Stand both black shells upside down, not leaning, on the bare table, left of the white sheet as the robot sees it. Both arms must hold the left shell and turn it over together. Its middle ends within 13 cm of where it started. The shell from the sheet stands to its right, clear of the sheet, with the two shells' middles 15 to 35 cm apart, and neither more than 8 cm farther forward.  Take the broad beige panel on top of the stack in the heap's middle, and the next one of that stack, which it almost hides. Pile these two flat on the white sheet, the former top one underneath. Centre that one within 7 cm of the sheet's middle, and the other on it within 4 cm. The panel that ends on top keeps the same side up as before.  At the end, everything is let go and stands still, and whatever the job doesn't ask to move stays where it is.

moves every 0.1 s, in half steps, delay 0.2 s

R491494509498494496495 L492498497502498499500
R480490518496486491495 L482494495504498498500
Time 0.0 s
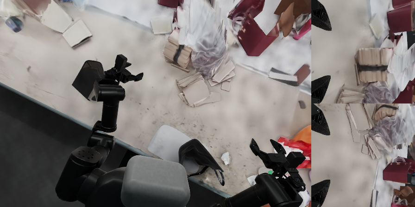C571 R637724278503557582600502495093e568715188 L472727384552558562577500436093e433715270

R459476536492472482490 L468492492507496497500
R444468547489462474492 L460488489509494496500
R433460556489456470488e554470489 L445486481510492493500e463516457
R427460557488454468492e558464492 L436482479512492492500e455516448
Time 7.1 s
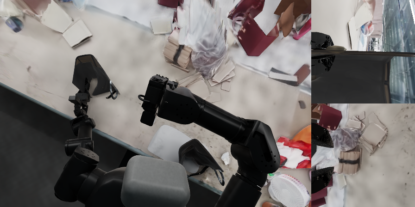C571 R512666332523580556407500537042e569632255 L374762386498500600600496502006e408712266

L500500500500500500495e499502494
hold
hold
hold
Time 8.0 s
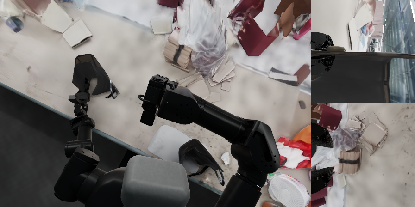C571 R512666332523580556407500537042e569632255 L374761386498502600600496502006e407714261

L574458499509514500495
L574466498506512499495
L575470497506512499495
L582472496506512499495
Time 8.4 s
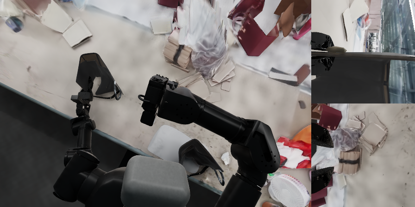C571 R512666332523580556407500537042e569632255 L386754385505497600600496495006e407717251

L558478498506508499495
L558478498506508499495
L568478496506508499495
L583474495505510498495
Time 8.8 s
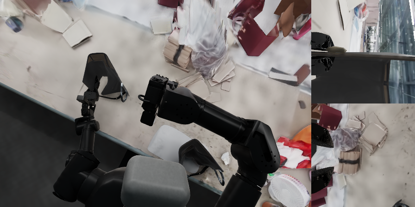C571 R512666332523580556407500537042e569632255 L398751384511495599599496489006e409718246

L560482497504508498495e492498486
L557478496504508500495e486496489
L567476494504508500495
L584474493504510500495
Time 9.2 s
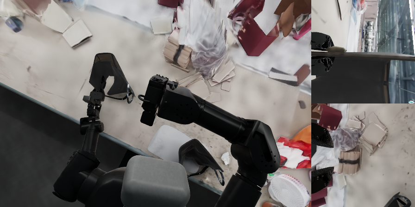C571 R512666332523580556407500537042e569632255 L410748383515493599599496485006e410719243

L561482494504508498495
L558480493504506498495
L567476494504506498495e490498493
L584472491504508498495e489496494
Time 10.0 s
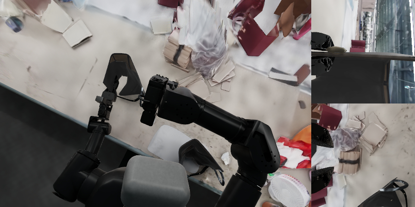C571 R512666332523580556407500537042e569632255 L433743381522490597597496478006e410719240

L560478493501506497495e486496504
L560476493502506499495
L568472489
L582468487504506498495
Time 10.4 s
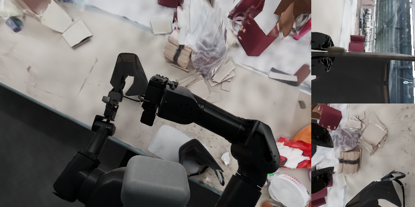C571 R512666332523580556407500537042e569632255 L445740379524490597597496475006e410719239

L561474490503506497495e494498507
L558472492e490496511
L568468489
L586464486502506499495
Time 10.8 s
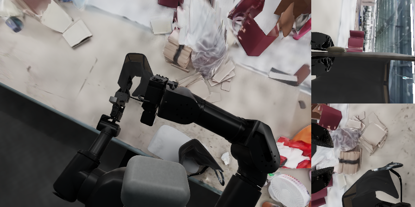C571 R512666332523580556407500537042e569632255 L456737377525490596596495474006e411719239

L559468491
L557466490
L565466488502502499495e500500515
L583462485e502500519
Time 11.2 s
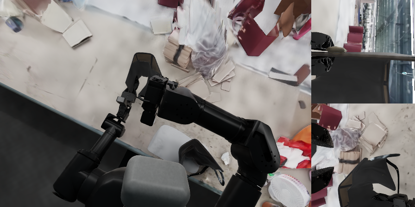C571 R512666332523580556407500537042e569632255 L468733375527491596596496473006e412719240

L561468490502506499495
L560468488
L564464487500502500495
L580456482e514502518
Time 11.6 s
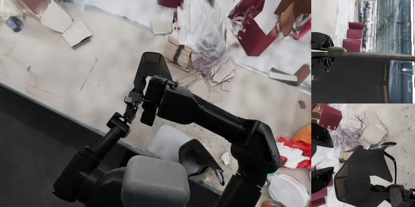C571 R512666332523580556407500537042e569632255 L480729373528492596596497472006e413719243

L558462487e504500523
L559466489502506499495
L564466487
L577456481502504499495
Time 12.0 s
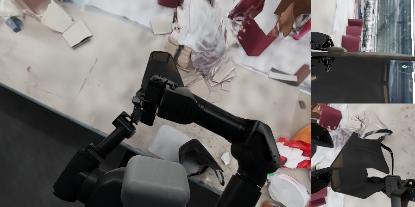C571 R512666332523580556407500537042e569632255 L491725371529493595596497471006e416720245

L559462485
L557464485502504499495e510498526
L563464485e511496534
L575456482503508501495
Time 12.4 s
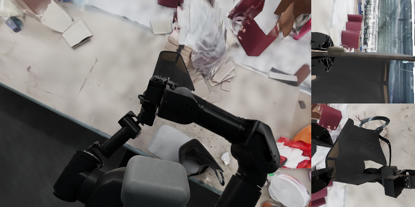C571 R512666332523580556407500537042e569632255 L502721368529494595595497470006e420720248

L559464485502508499495
L547468488
L543474489502504499495
L543474487502506499495e504494529
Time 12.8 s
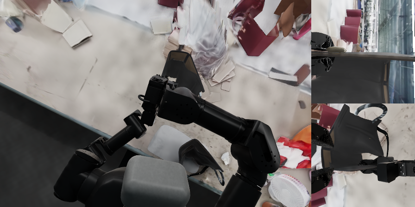C571 R512666332523580556407500537042e569632255 L513716366532494594595499467006e422720253

L533476492502506499495e497492532
L530476493504506500495
L525480491
L521484493
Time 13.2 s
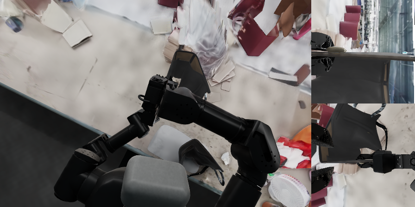C571 R512666332523580556407500537042e569632255 L519713364535494593593499464006e424719256

L519486494e498494521
L520484495502504499495e496492526
L520482495503506501495
L515486495
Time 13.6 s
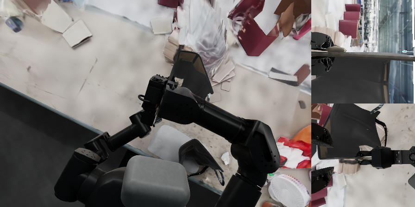C571 R512666332523580556407500537042e569632255 L522712363536494593593500464006e425719258

L509486496
L507488497
L505488498
L505488498
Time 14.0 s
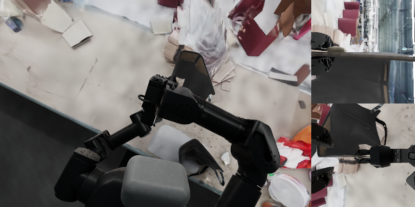C571 R512666332523580556407500537042e569632255 L523712363537495593593501463006e425719260

L505488496
L505492496
L504496498
hold
hold
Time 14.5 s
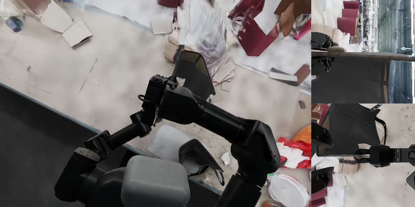C571 R512666332523580556407500537042e569631255 L524711363538494592593500462006e425719260

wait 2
R501508506
R503514512
R508534523e504486494
R512548532e504484494
R523552536
R520548535
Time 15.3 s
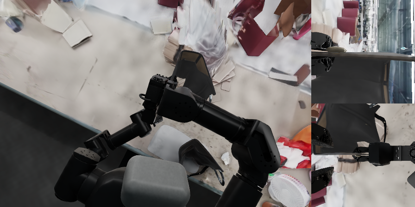C571 R512672336522580556407500537042e569631255 L524711363538494592593500462006e425718260

R513544529e498498501
R505526515e497484497
R508518512
R505518515
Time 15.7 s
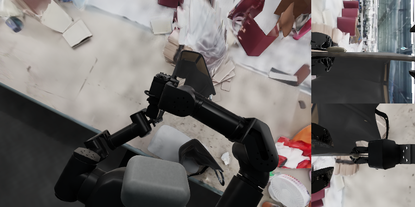C571 R515680342523580556407500537042e569631255 L524711363538494592593500462006e425718260

R505522515
R503520512
R502516510
R501514508e497494499
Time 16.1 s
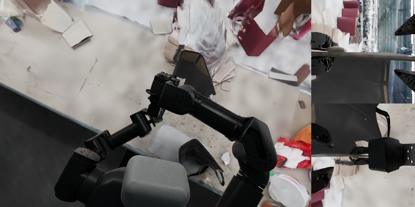C571 R517683344523579556407500538042e568630255 L524711363538494592593500462006e425718260

R501512508e497492499
R503510507
R501510508
R499508507
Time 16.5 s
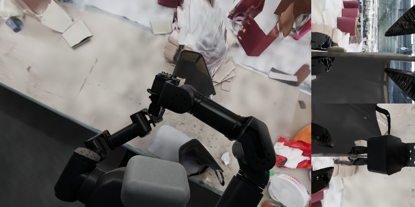C571 R517685346523580556407500538042e568630255 L524711363538494592593500462006e425718260

R499506503501500502495
R498504501501500502495
R498502501500498500492
R498500501500498500492
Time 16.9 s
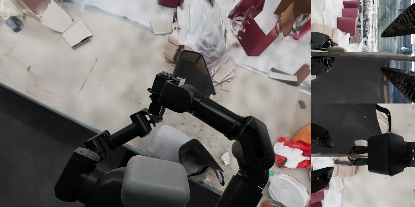C571 R517686346523579556407500538039e568631255 L524711363538494592593500462006e425718260

R498500501500500500492
R498500501500500500492
R498500501500500500492
R500500500500500500492
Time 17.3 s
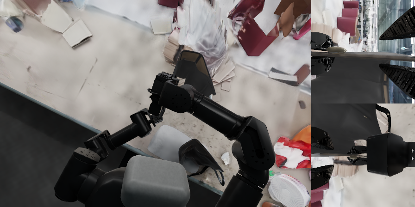C571 R517686346523580556407500537030e568631255 L524711363538494592593500462006e425718260

R500500500500500500492
R500500500500500500492
R500500500500500500492
R500500500500500500492
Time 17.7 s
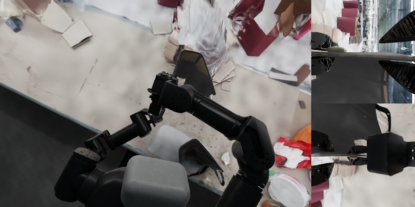C571 R517686346523580556407500537021e568631255 L524711363538494592593500462006e425718260

R500500500500500500492
R500500500500500500493
R498500501500500500494
R498500501500500500495
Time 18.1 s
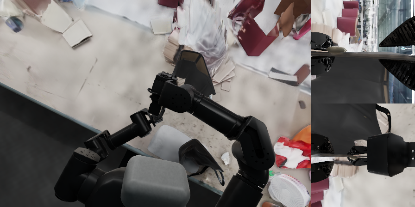C571 R517686346523579556407500538012e568631255 L524711363537494593593500462006e425718260

R497500499500498500495
R496500500500498500495
R496500500500498500495
R496500500
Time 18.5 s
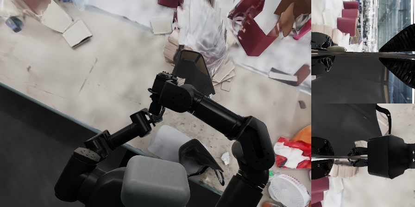C571 R518686347523579556407500538006e568631255 L524711363537494593593500463006e425718260

R496500500
R496500500501500502506
R496500500
R496500500
R496500500
R496500500
R496500500
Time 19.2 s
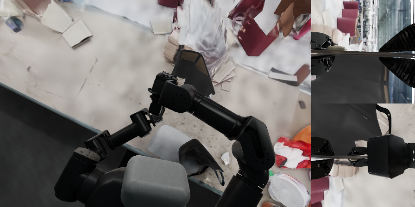C571 R518686347523579556407500538006e569631255 L524711363537494593593500463006e425718260

R497500499
R497500499
R503496501502500505500 L503494503504500505495
R508492503507500510500 L506488508506500508495
R519482507513500520500 L508476518513502518495
R526476510517500528500 L511468524519502527495
R534472511521500532500 L512458527523502531495
R535470510522500534500 L513456529524502533495
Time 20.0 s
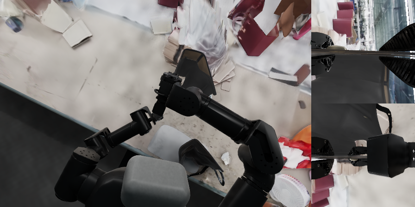C571 R522683348514577563408486538005e577633250 L525707367538491592592514463006e425717265

R535470510522498534500 L512452527524500533495
R535470510522498534500 L512450527522500534495
R535472509522498534500 L513450525522500534495
R533474509522496534500 L511450524522498534495
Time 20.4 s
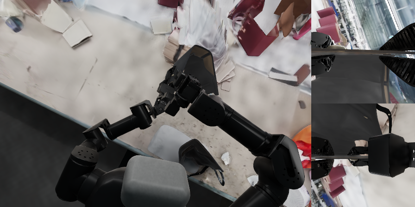C571 R529677351496567574415459533005e590639240 L527698373541486590585541468006e424712274

R530476508519496533500e541550449 L510450522521498532495
R530476508519496533500e533550452 L509448520521498532495
R526474510520494535500 L506446519522496534495
R526476508520494535500 L508446518520496535495
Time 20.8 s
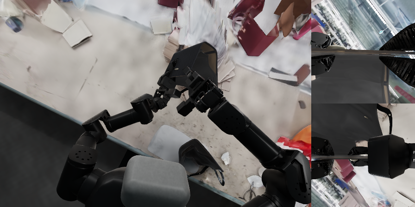C571 R535671353479552583427435522005e599647230 L528688378543483589573565477006e425705284

R526478508518494536500 L509446516520496535495
R524480509518494536500 L507446515520494535495
R522480510517494534500 L506446513519494533495
R519480509516494535500 L505446511517494534495
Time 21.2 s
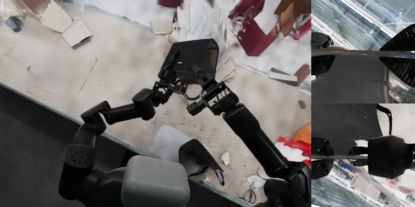C571 R541667356465532588446417509005e603655223 L529677382544481588555583491006e425697293

R518480510516492535500 L505444511518494536495
R516480510516492535500 L504444509518494536495
R514480511516492535500 L506444508518494536495e507442536
R512480512515492537500e487540506 L503444507516492536495e508438533
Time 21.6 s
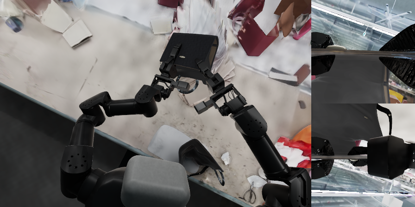C571 R544662358455511588468405496005e603661220 L530666384544482588532595504006e427686301

R509482511515492537500e483542512 L502446505516492536495
R508480512515492537500 L504444505516492536495
R506480513512492536500 L504442505516492536495
R503478512512492536500 L503442503516492536495
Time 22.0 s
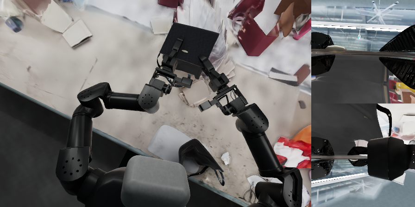C571 R546658360449489586494402484005e601667222 L530656386544484589507599515006e428671308

R500478511512492536500 L503442503515494539495
R499478512510492537500 L503442503515494539495
R496476511511492539500 L503442501515492537495e502418505
R496476511511492539500 L503442501513492538495e503426501
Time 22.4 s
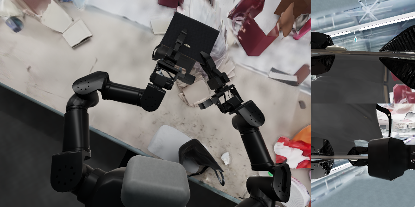C571 R547654362450468581521405476005e596673227 L531645387543488589479595523006e429653312

R494478511508494538500 L504446500513494538495
R492474510508494538500e455534531 L504442500513494538495
R491472509508494538500e452534530 L504444498511494539495
R490472507509494540500 L505444498511494539495
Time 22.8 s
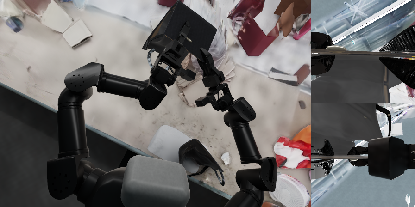C571 R545649364457450575547416471005e588678233 L531635387541493591453584528006e429637312

R487470506507494541500 L505444498510494537495
R485470507505494540500 L505446498508494538495
R482468504505494540500 L505448498506496539495
R481468502505496540500 L505448498506496539495
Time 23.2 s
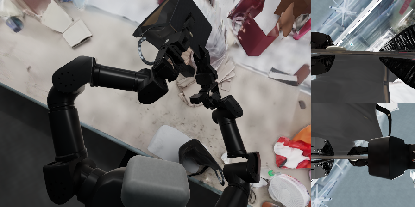C571 R542644365470436571569434470005e579684238 L532625386538499593431566529006e429622308

R478468501503496540500 L505450496505496540495
R478466501503496540500 L505450496504496538495
R476462500503496540500 L503450497504498538495e504456474
R475462498500496539500 L503454497502498539495e506458475
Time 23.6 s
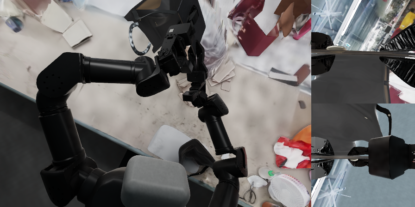C571 R537638365488428568586458471005e570689241 L533616386534507594414542528006e429610303

R474460496500498539500 L503456497499498538495
R475458494501498541500e468498517 L504454494499500536495
R471456493499498542500e472490521 L500456496499500536495
R466454493496500539500 L499458498497500537495
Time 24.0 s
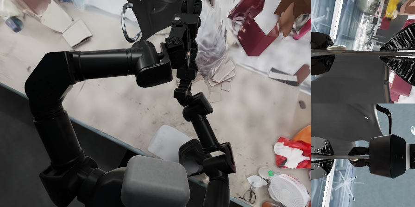C571 R531631364508427568595484473006e561691244 L533609385530517594405516527006e431601297

R480470496497500523500 L499472498498500521495
R496486495501498506500 L500484500
R504500500 L502498504
hold
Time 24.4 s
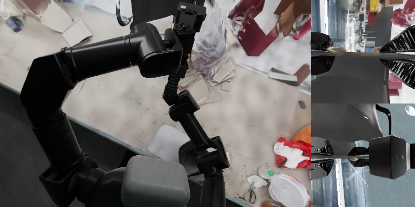C571 R527625364520431570596500473006e556690247 L533604384527523594404500527006e435595292

hold
L499496503
L499496503
hold
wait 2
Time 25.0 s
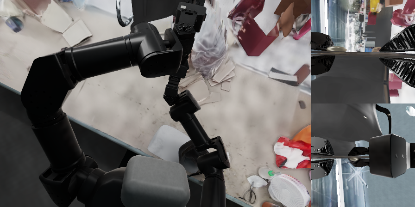C571 R527625364520431570596500473006e556690246 L533604384527523594404500528006e435595292

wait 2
R500500500500500500532
R500500500500500500532
R499502503500500500526
R498502501500500500510
hold
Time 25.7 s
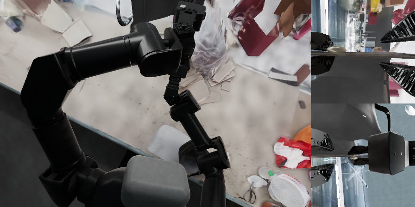C571 R528625363520431569596500473034e556690246 L533604385527523594404501527006e435595292

hold
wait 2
R495512489
R493522479
R487550456
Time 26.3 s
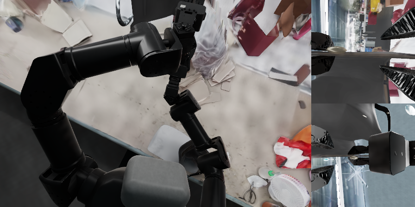C571 R527625363520431569596501473036e557691245 L533604384527523594404501528006e435595292

R482570436e537528459
R489582422493496503500e554534440 L488514497
R498578413489490505500 L473528494
R516570405486486508500 L447550495501502502495
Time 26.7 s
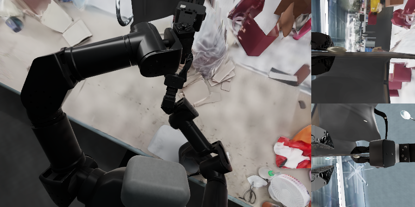C571 R525637351520432570596501473036e563697237 L533605384527522594404501528006e432596293

R528570406483484512500 L431562494
R536564405482482513500 L419580490500504500495
R535562403480482513500 L417588487
R537560402479482512500 L414594488498504501495
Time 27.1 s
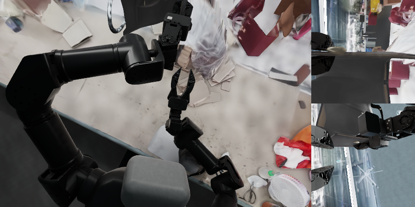C571 R530650333517441579598506483036e576702218 L521616382529520593404500530006e419600295

R537560402481482511500e555492372 L415594488500506500495e402570507
R538562404481484511500e547482371 L417592487e405580503
R541564405482486513500 L417600487499502498495
R539562406483488510505 L422600487500504500495
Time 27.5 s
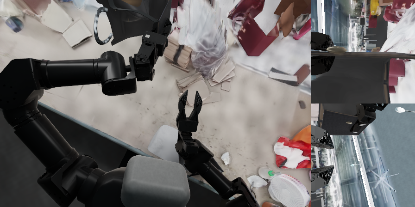C571 R538662313511454588599513494036e589699195 L504633380532519593406499533006e401612295

R537566407484488507505 L419602486499504498495
R533568406485488505506 L421602485499502498495
R533572406485490505500 L421604485501500497495
R528572406486492504505 L422602482
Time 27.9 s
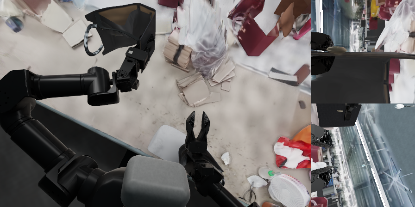C571 R546674294506463593598519501041e597688174 L489651377535516592406499535006e384629291

R526576407487494501500 L422606482499500498495
R525578405491496500505 L421602481501500497495
R524580406495498498500 L421604481500500496495
R520582408 L420604479500498496495
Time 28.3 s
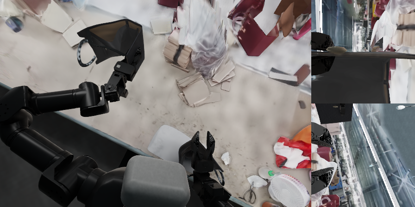C571 R552686275503468595598521504045e600678163 L474669374536512593407498536006e372647281

R517582407498500496500 L418602478503498497495
R515580406496502495500e476512467 L415600477503496497495e473532431
R513582407494502496500e473516464 L413602478e481508447
R511576403491502500506 L419602475500498500495
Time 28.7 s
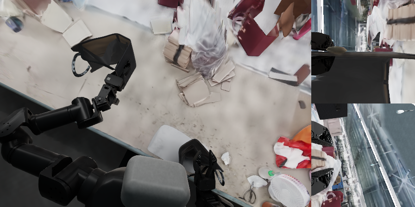C571 R555701256502469595598519504047e598677157 L458687370536507593407500536006e365661266

R509576404487502499506 L412596476503498497495
R503574404478500501507 L411600472501496497495
R500574403472500502500 L411600472500496500495
R491574403469500499500 L415596472502498499495e504514498
